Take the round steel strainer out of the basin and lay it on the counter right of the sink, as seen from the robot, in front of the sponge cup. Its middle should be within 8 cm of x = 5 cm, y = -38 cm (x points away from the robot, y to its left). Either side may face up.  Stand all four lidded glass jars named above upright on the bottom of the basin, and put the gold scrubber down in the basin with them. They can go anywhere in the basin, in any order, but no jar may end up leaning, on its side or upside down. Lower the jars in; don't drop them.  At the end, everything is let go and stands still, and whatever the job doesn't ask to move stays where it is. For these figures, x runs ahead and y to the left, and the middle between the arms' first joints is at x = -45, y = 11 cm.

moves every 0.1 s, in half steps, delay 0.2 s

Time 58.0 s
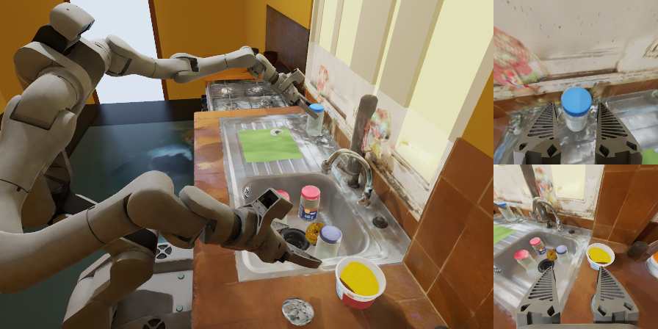C534 R533642371565566538550500413110e403606330 L580647574578562498497500400103e431582562

L506498499
hold
hold
hold
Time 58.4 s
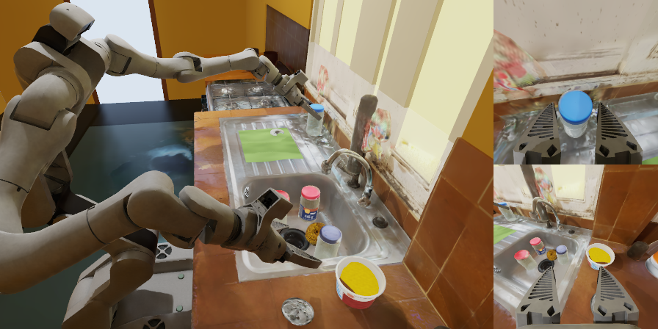C534 R533642371565566538550500413110e403606330 L583648573579562498497500400103e435581560

hold
L500500500500500500460
L500500500500500500460
L500500500500500500460
L500498500500500500460
L497478494500500500460
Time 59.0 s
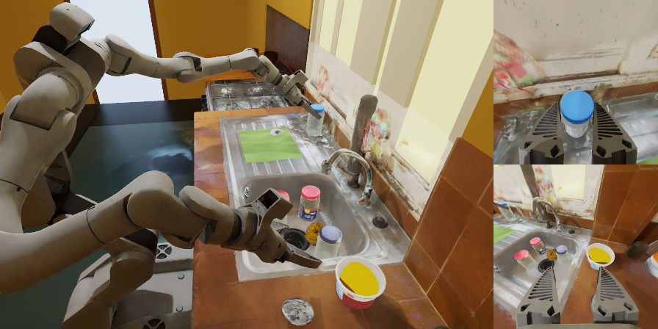C534 R533642371565566538550500413110e403606330 L583648573579562498497500400082e435581560

L496458485500500500460
L490456481
L488462480
L489478489
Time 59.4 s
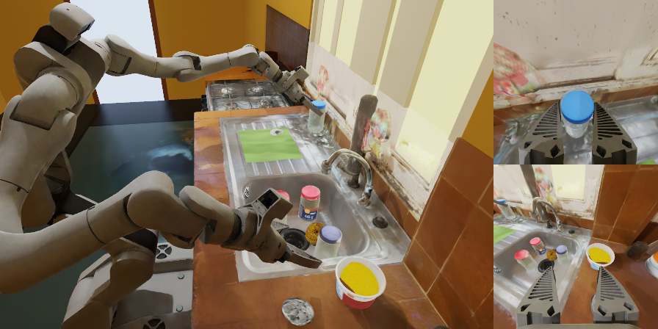C534 R533642371565566538550500413110e403606330 L584642571580560498497500400081e434581560

L492496497
L494504501
L494504501
L494506499
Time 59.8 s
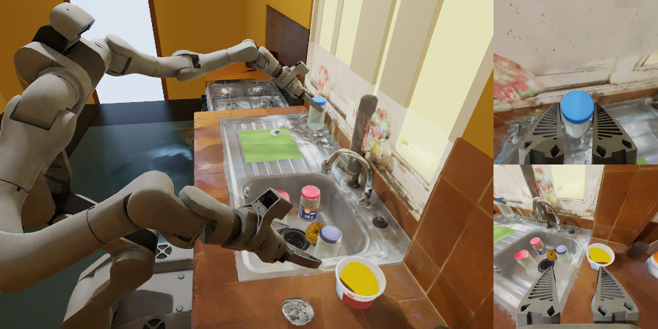C534 R533642371565566538550500413110e403606330 L583637569580560498497501400081e433580561

L494506499
L496504500
hold
hold
hold
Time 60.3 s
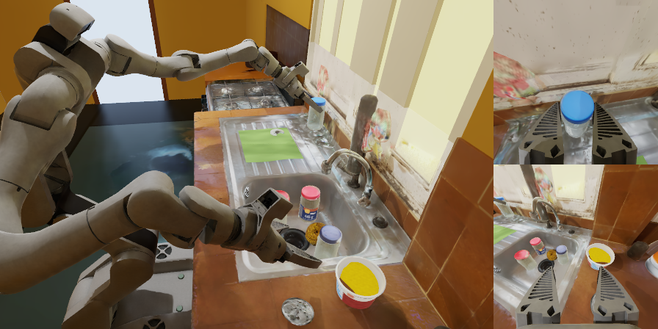C534 R533642371565566538550500413110e403606330 L582638569579561498497500400081e433580561

hold
L494498479500504500490
L489498458500506500490
L479502423500512500490
L470506396500516498490
L466508377500520498490
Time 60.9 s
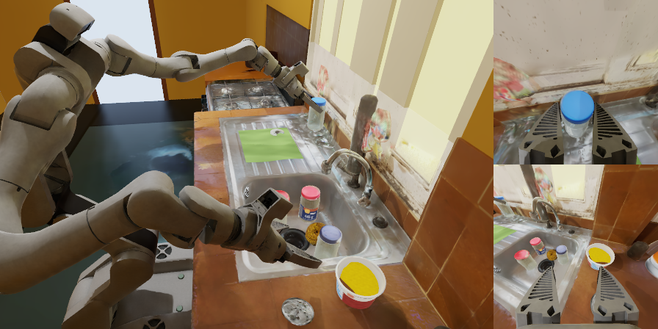C534 R533642371565566538550500413110e403606330 L581637563579561495494500400081e431582562

L463512373500522500490
L463510371500522500490
L463508371500520500490
L464508367500520500490
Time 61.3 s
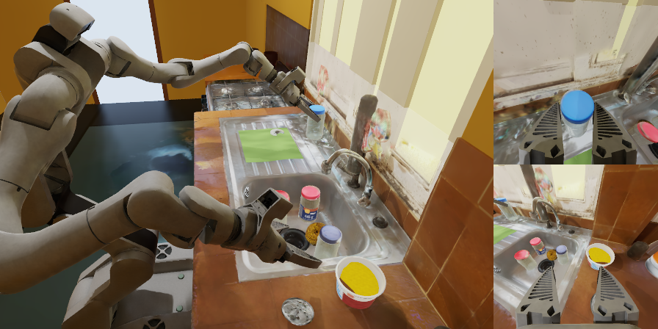C534 R533642371565566538550500413110e403606330 L575636539579559484480500402081e427589563

L464508367500522498490
L464508367498522498490
L464512367498522500490
L464514365498522500490
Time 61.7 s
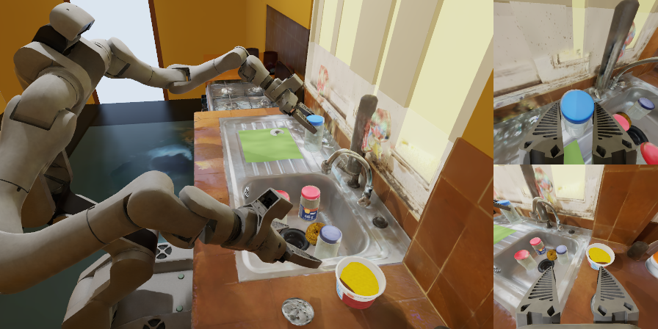C534 R533642371565566538550500413110e403606330 L568636513577558473466501406081e426594561

L464512367500522500490
L464516367500522500490
L463518369498522500490
L465520371498520498490
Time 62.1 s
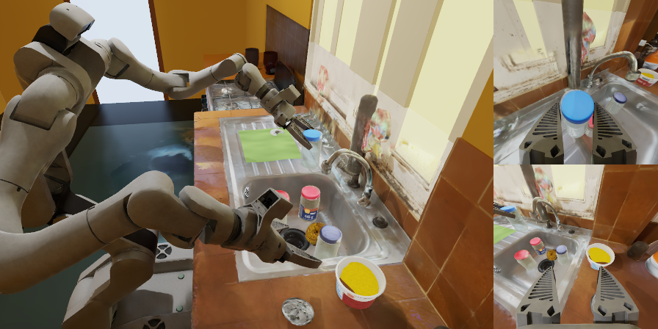C534 R533642371565566538550500413110e403606330 L561639487571558461452500412081e428599556

L467522371498520498490
L469524369498522498490e524508469
L471526372498522498490
L474532380498520498490
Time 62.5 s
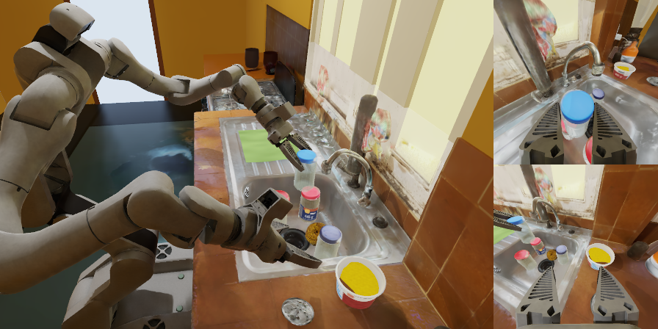C534 R533642371565566538550500413110e403606330 L552646461564560451440500420081e432602550

L474540382496520498490
L471552386498520498490
L473558392498520498490
L472566396498520500490
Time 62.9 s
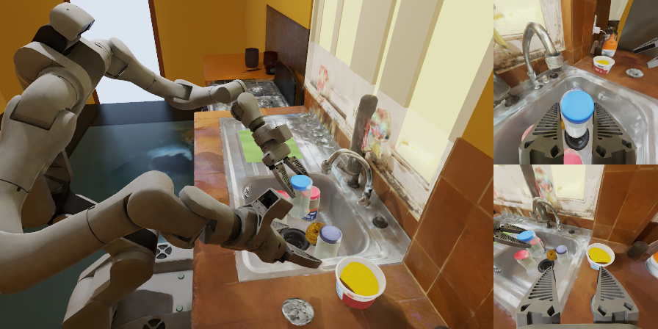C534 R533642371565566538550500413110e403606330 L545657438555561443428500430081e437604543

L474572400500518500490
L480574415500516500490
L482574427498514500490
L493560455498508498490e499522460
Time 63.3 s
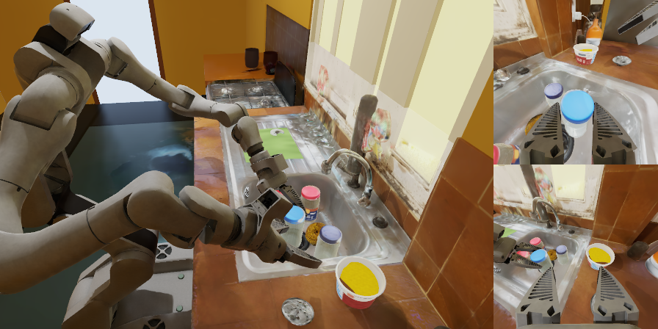C534 R533642371565566538550500413110e403606330 L538674419546563437420500441081e441607533

L497546471e494522469
L496534481
L497526488
L501508490
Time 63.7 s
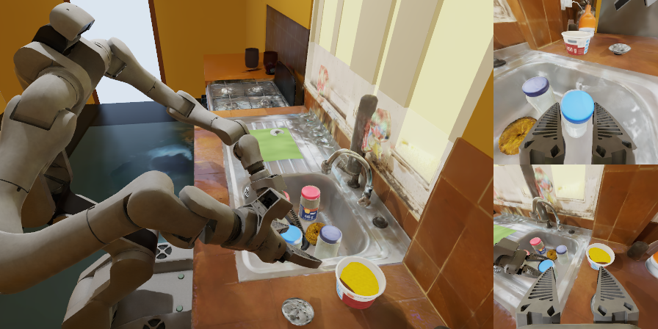C534 R533642371565566538550500413110e403606330 L536686412543563435417500444081e442609526

L499504492
L498504496
L498502496
L498502496
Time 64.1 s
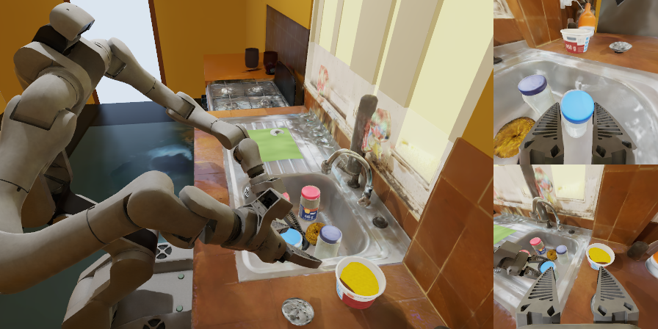C534 R533642371565566538550500413110e403606330 L536688411544562435417500444081e442610525

L498502496
L498502498
L498502498
hold
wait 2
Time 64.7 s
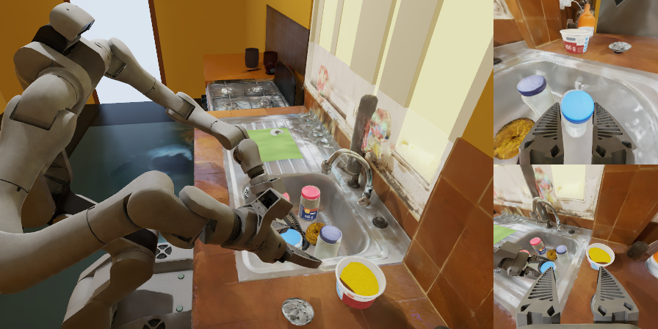C534 R533642371565566538550500413110e403606330 L536688411544562435417500445081e442610524

L498502500500502500524
L498502500500502500524
L493482511500500500522
L489458521
L477434538
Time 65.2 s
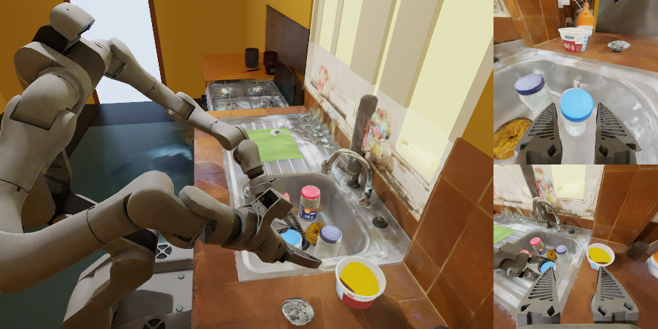C534 R533642371565566538550500413110e403606330 L535688411543561434416500445101e442610525

L470414549
L470400547
L473400539
L481422528
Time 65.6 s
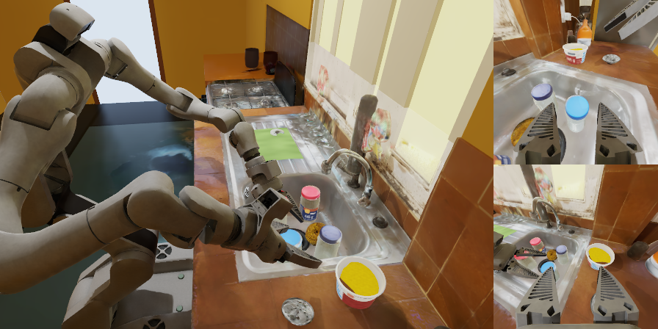C534 R533642371565566538550500413110e403606330 L532672417544560433416500445103e439608534

L487446521e496492514
L491476511e498500504
L492498503
L492506501
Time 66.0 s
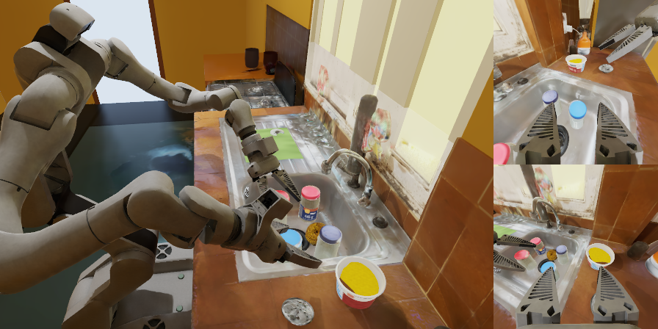C534 R533642371565566538550500413110e403606330 L530657422544561434417500445103e438605540

L494504501
L496504502
L496504502
L496502502
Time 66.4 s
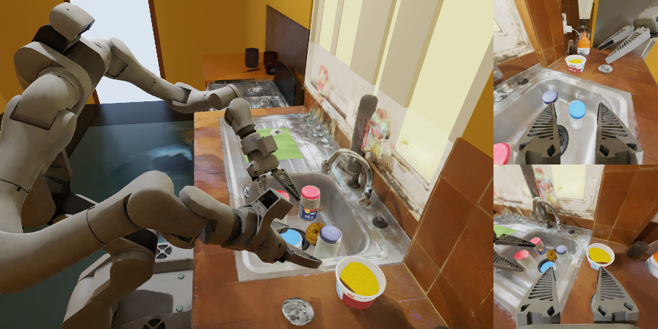C534 R533642371565566538550500413110e403606330 L529656422544561434417500445103e438606540

hold
hold
hold
hold
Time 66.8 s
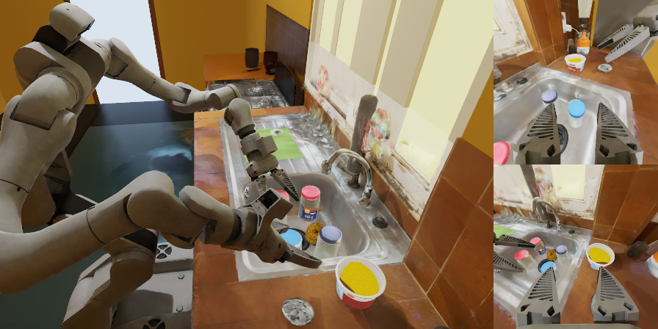C534 R533642371565566538550500413110e403606330 L528657422543561434416500445103e438606540

hold
hold
hold
hold
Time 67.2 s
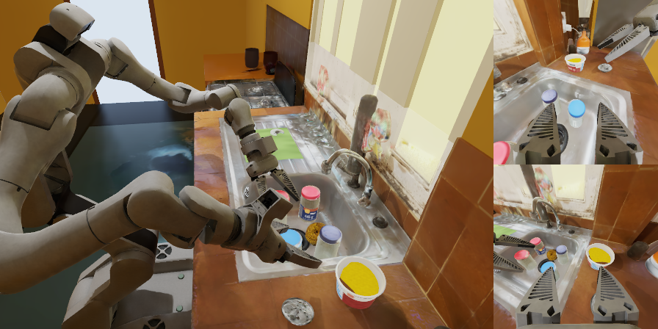C534 R533642371565566538550500413110e403606330 L528657422543561434416500445103e438606540

hold
hold
hold
hold
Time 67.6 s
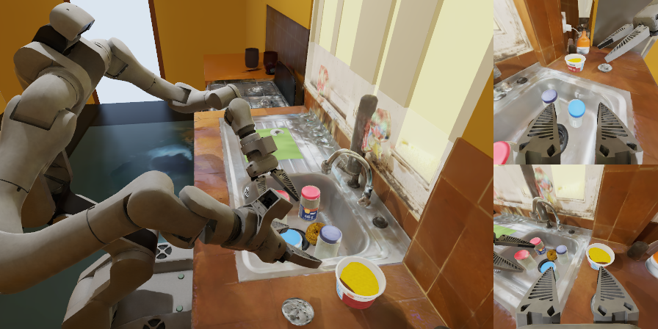C534 R533642371565566538550500413110e403606330 L528657422543561434416500445103e438606540

hold
hold
hold
hold
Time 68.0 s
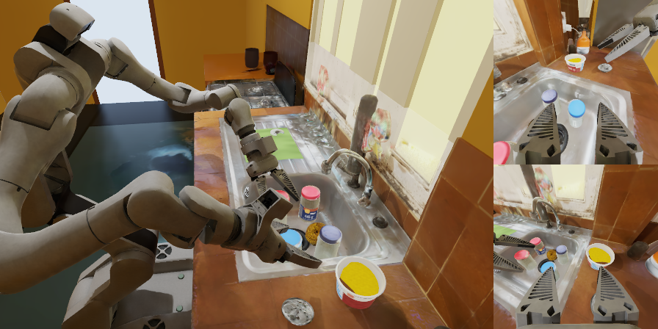C534 R533642371565566538550500413110e403606330 L528657422543561434416500445103e438606540

done
